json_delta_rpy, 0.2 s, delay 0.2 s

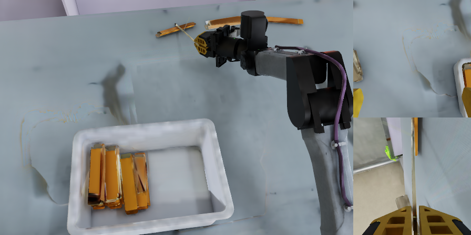R 629 -85 70, 57 77 -29, -33 -11 -94, 3. L 270 349 305, 47 -1 -88, -1 -100 0, 93. Camera -115 -2 703, 60 -2 -80, -2 -100 1

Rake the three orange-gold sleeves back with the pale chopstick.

{"right": {"position": {"x": 0.4, "y": 0.3, "z": 0.0}, "rotation": {"roll": -0.2, "pitch": 0.0, "yaw": 0.0}, "grip": 0.00}}
